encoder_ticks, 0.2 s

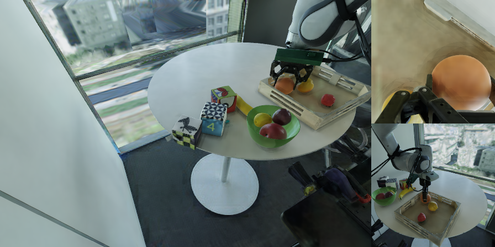R joints -30 30 21 -123 -20 148 62, 556 -78 42, -2 1 -100, 82 57 -1, 69. Camera 143 533 496, 66 -24 -71, -42 -90 -9
1703,2385,2291,649,1822,3731,2756,69

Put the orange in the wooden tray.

1700,2380,2292,645,1819,3734,2748,28
